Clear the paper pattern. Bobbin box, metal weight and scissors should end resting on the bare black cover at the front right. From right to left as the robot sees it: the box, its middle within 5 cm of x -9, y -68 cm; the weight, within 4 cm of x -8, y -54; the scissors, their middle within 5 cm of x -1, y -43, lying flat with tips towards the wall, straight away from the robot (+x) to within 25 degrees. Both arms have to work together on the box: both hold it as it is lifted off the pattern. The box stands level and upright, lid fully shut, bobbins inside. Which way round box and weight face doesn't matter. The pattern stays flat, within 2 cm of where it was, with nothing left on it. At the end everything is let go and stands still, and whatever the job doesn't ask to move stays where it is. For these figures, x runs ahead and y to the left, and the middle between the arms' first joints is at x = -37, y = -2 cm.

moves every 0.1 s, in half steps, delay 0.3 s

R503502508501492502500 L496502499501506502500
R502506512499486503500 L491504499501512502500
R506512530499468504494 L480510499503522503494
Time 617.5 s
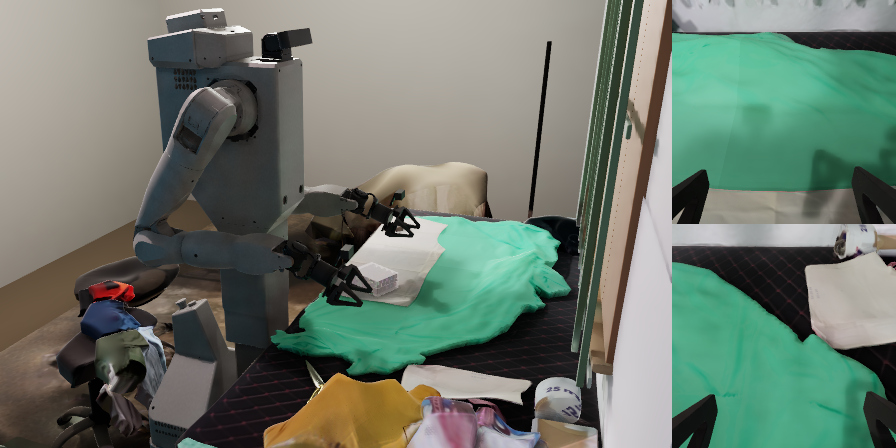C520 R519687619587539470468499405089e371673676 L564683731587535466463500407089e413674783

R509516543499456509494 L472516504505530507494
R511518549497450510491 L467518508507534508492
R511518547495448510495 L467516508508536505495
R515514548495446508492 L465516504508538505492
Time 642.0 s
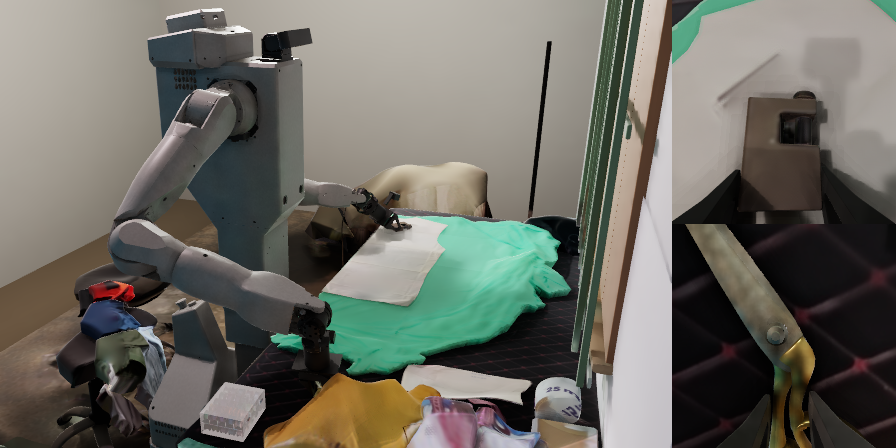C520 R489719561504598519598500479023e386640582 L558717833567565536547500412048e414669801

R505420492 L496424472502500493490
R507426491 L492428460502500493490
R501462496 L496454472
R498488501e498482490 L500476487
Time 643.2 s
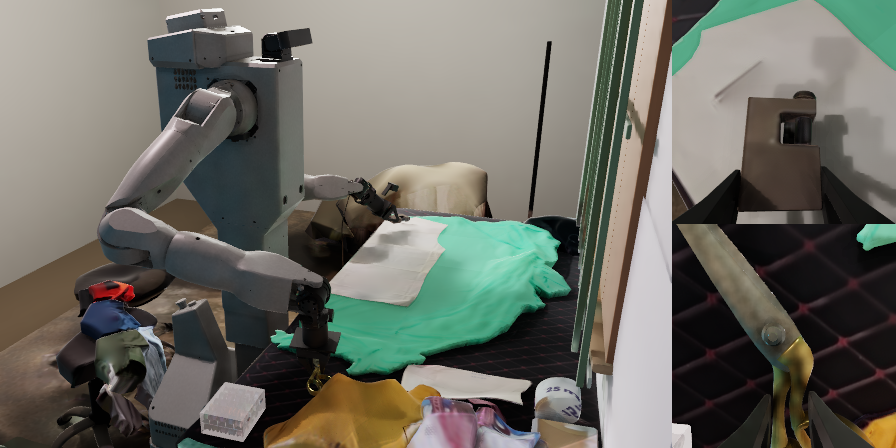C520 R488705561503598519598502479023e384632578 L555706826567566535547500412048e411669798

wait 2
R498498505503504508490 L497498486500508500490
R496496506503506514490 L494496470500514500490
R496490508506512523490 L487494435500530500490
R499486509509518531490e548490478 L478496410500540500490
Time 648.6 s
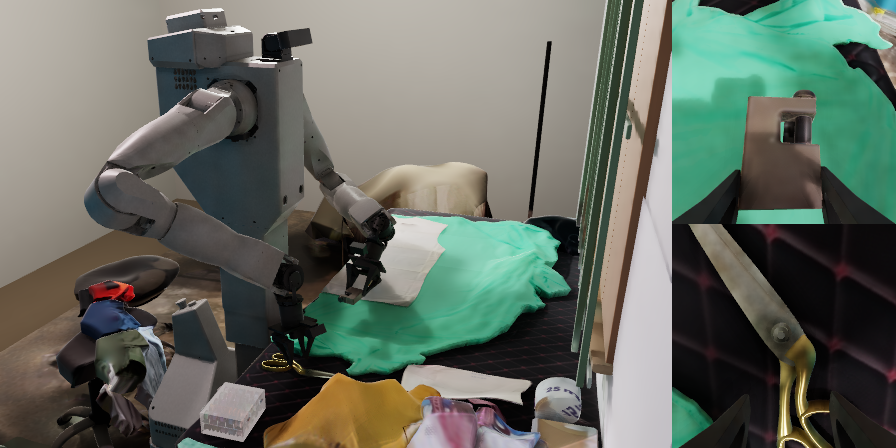C520 R476713589514598484425500434048e381605566 L512702656461565434413499550048e494670794

R519486546490450484506
R517494547490448484506
R517494547490450484500
R521490546491450482505
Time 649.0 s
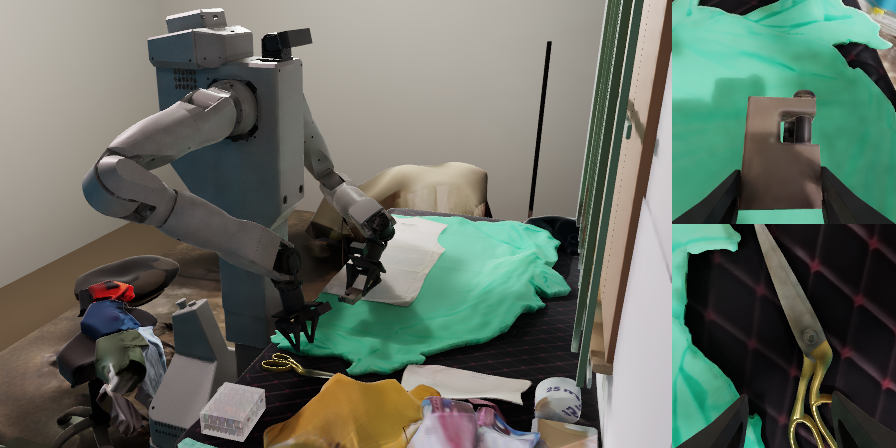C520 R481706595530594482448500414053e381599565 L511702656461565434413499550048e494670794

R521488546493448481500
R518490544496448482506
R519492542498448482500
R521492541499450481505
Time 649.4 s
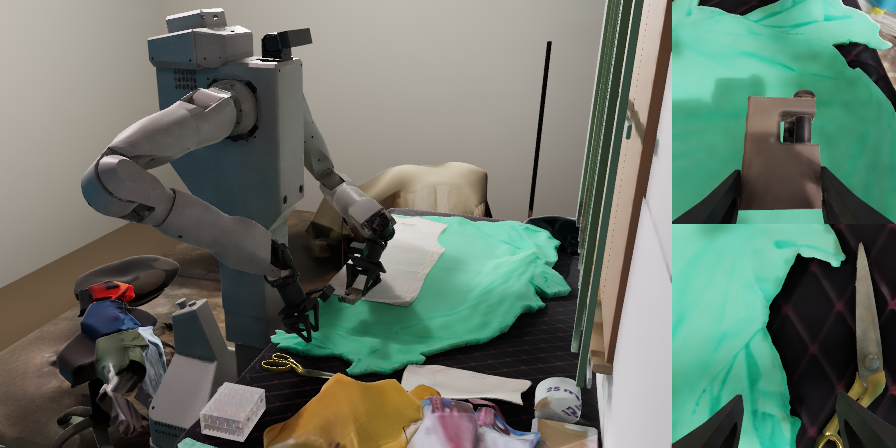C520 R486704604546588490479500402058e381598565 L511702656461565434413499550048e494670794

R521490539501450480500
R522492537503450480505
R524490536503450480500
R524490538505452479505
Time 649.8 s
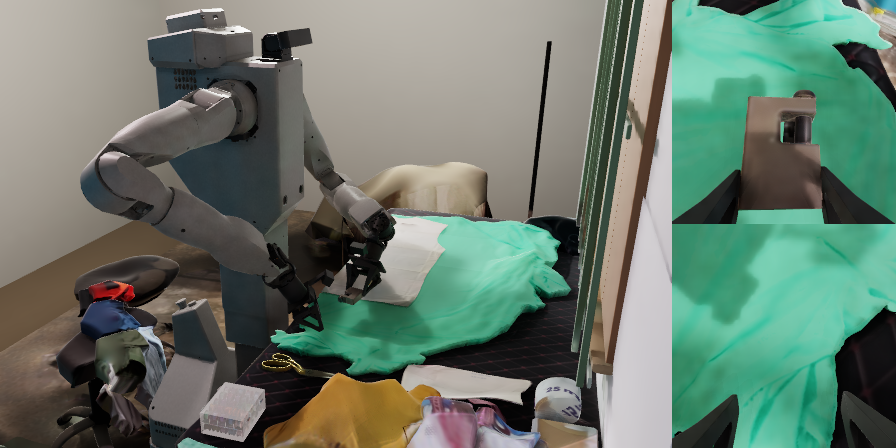C520 R490702615558580512518502402063e381597564 L511702656461565434413499550048e494670794

R530488540510452479500
R530488540512450481505
R533488537512450481500
R535488538513454483505
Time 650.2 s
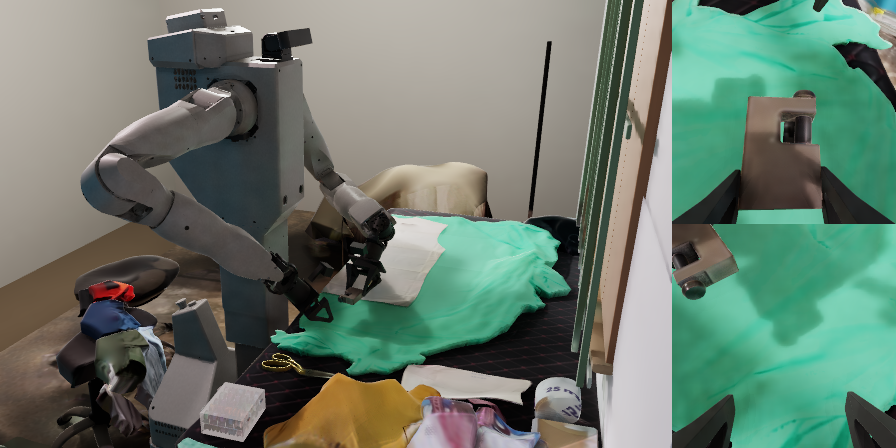C520 R493700624559571539553502415068e381600565 L511702656461565434413499550048e494670794

R537488542515454484500
R542494551512466487500
R550500554509478488500
R546508562504488494500
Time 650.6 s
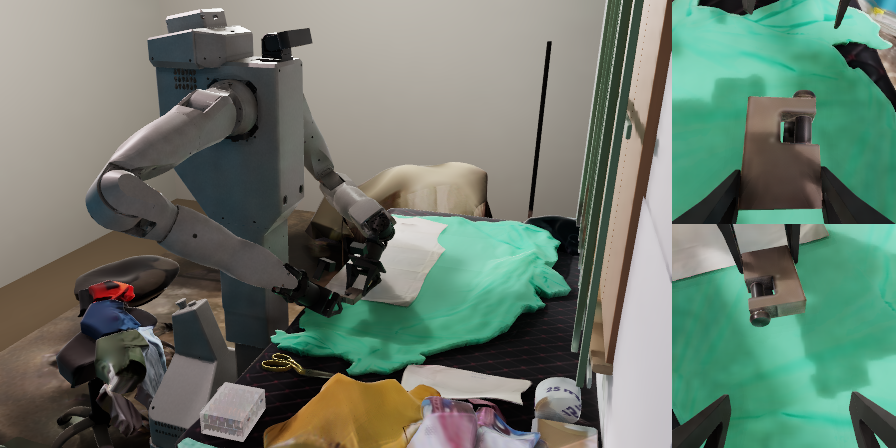C520 R496698633546559566580503440073e383611568 L511702656461565434413499550048e494670794

R545510565
R538506552e515568535
R532502542e511554530
R518502527
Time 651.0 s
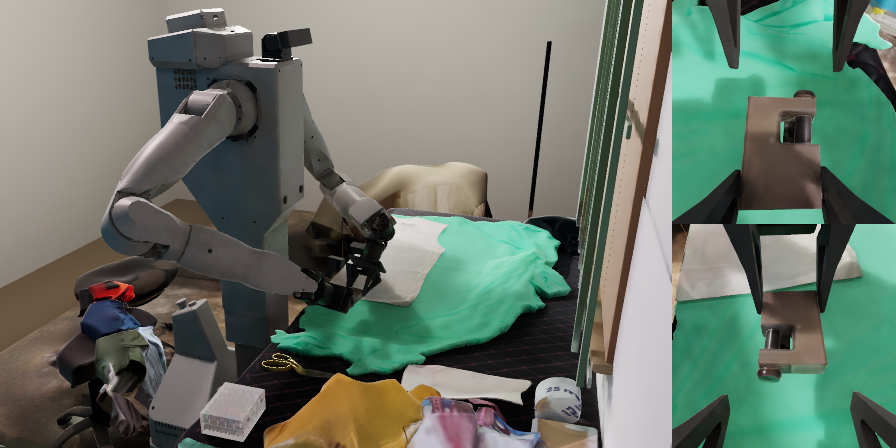C520 R504701644541555572586502449073e387626573 L511702656461565434413499550048e494670794

R506506517
R506502504
R506498500
R506496498
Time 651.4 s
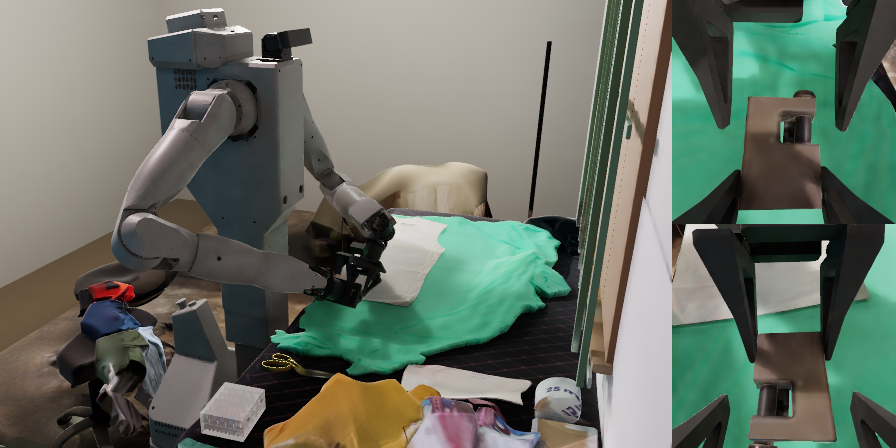C520 R507702651541554573586502449073e389634577 L511702656461565434413499550048e494670794

R505498496
R505500496
R505498496
R504498499
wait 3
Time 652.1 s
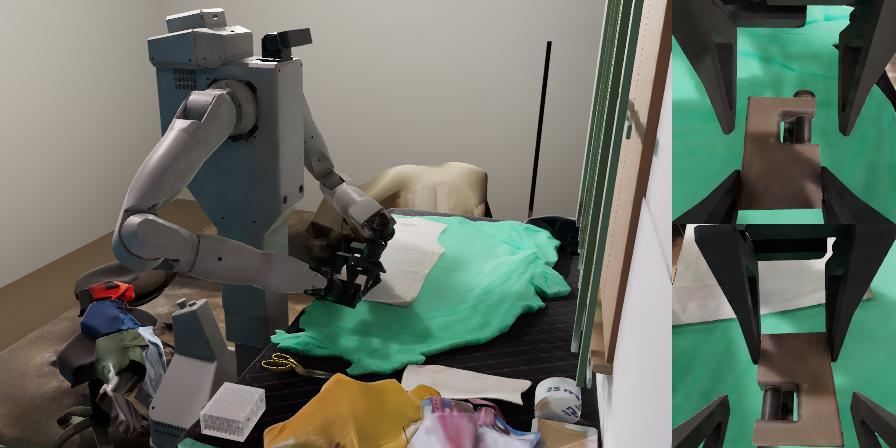C520 R508701651542555573586502449073e389635577 L511702656461565434413499550048e494670794

R503500497500500500486
R505500496500500500486
R503498497500500500460
R499500498500500500460
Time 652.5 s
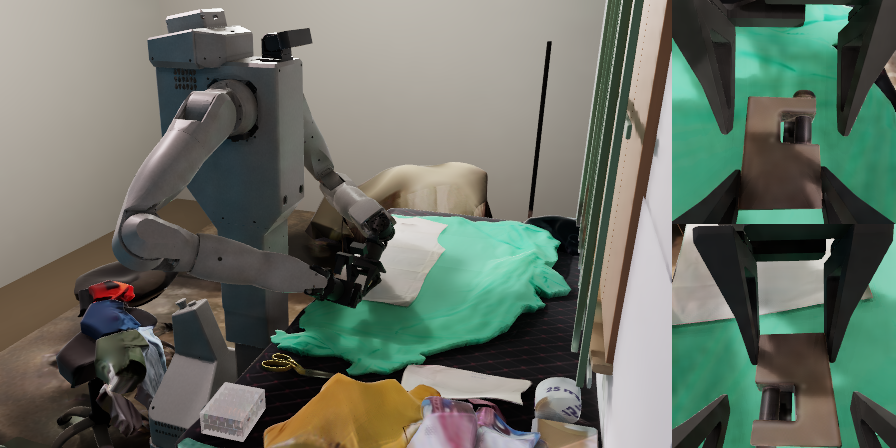C520 R508701651542555573586501449068e389635577 L511702656461565434413499550048e494670794

R497500499500500500460
R500500500500500500460
R500500500501500502460
L500500500500500500517
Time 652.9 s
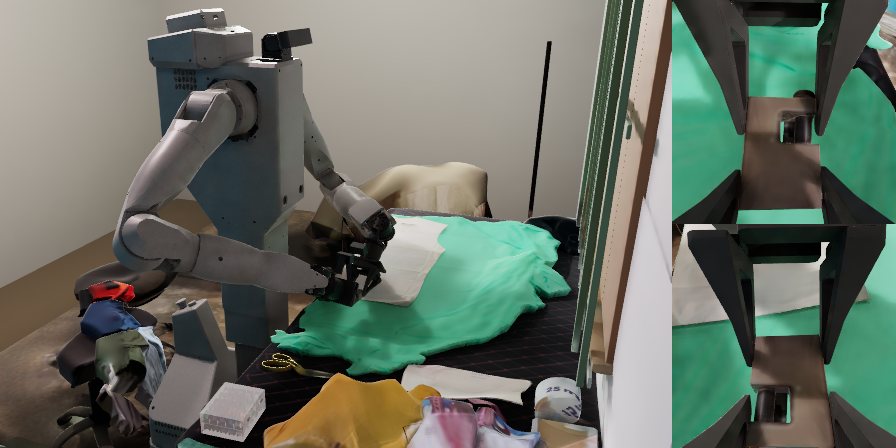C520 R509701651542555573586501449047e390635577 L511702656461565434413499550048e494670794

L500500500500500500517
L500500500500500500516
R503492503 L503508503
R505486507504500494490 L502510506
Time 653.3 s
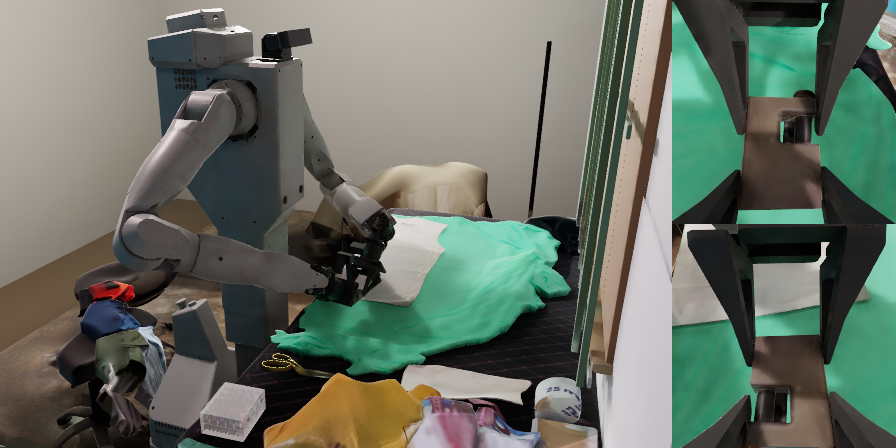C520 R508703649541557571586502449047e390635577 L511701656461563433414499550061e494670794

R504490505 L502508506
R501496502 L499506504
R492498490 L503504509
R486496479 L507502514
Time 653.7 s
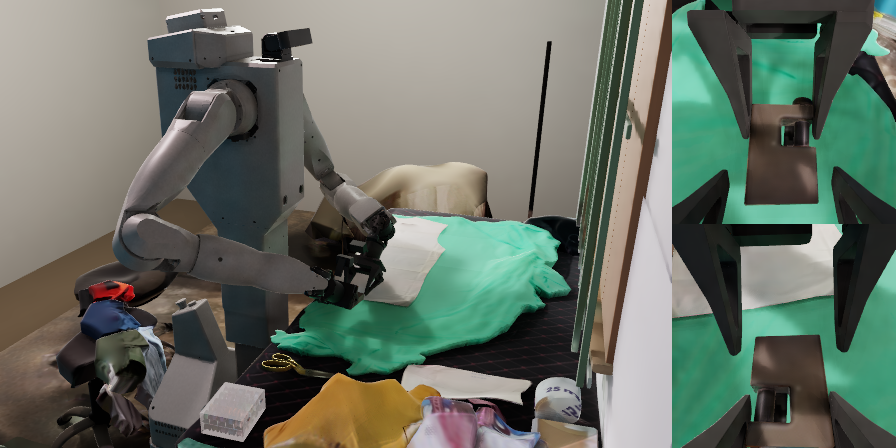C520 R508702649542556572586501449047e389634577 L511701655461564433414500550064e494670793

R472496453500506500490 L520496533500500500507
R463496433498514501490 L530490549500500500507
R457500424498526501490 L538484565502500499505
R464508449497520503490 L523492545
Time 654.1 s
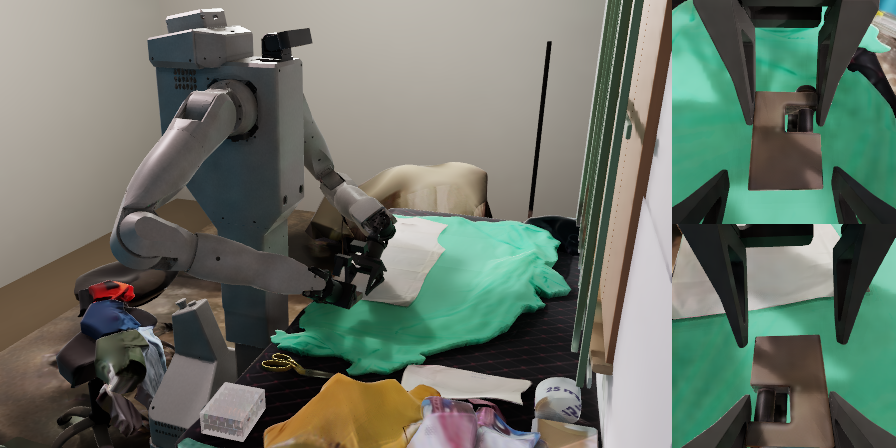C520 R506701646543554572585502448047e387630575 L513700657461564434414500550066e495669796

R461510457499524503490 L524488549
R475504473503520501490 L513490531
R474498456500526500490 L516484543
R477506459498522501490 L516492532
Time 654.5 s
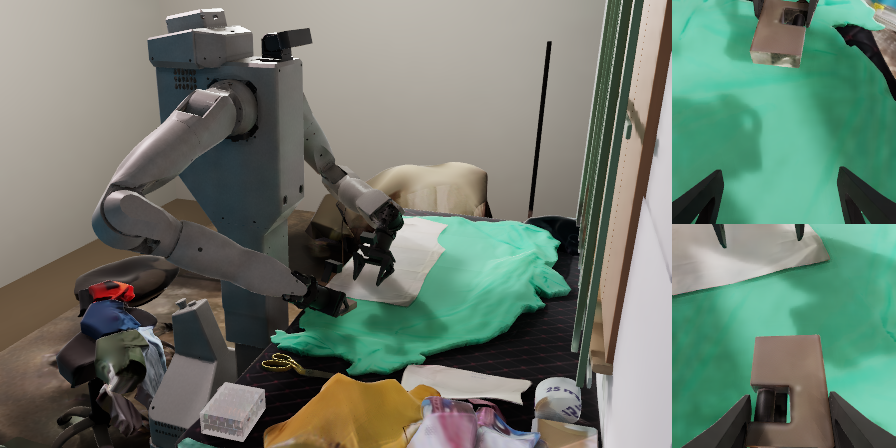C520 R501701634555556563575501434047e381617571 L520698667462565434413500550071e497666803

R475500449497530499490 L526486548
R477504466499522503490 L516492532
R471500451500530500490 L509492524
R465502432500542500490 L511494524
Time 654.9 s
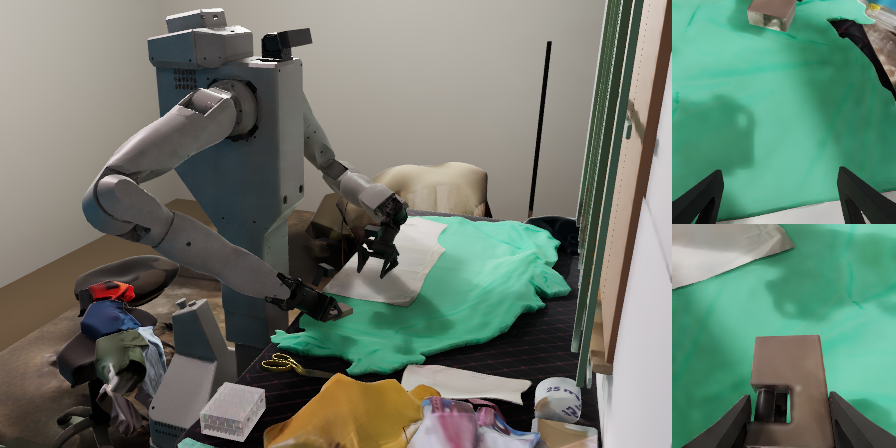C520 R497701626566555551560501420047e379607568 L524695674462565434413500550071e498663808

R457502418497550499490 L504494518
R447510419497548503490 L501496508
R442506421499546503490
R442502421498544501490
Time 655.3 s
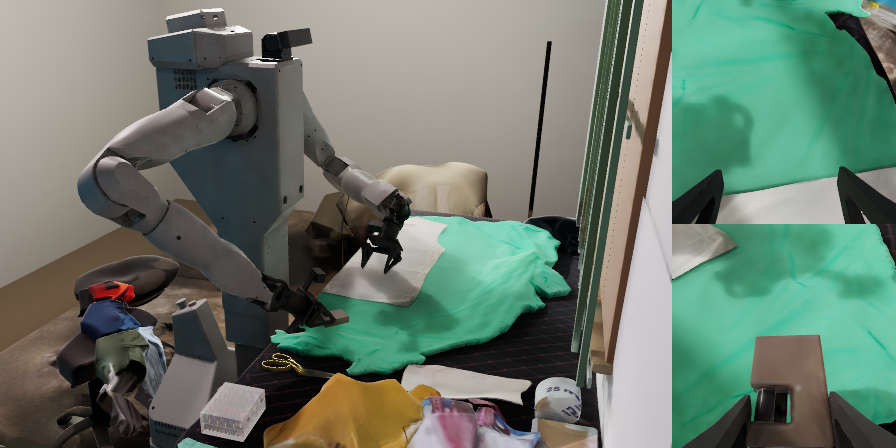C520 R492701613578555529534501406047e379596565 L526694679461565434414500550071e498661811

R431504415498542501490
R423506411497542499490
R417508411496540499490
R416510409496538501490e523458492
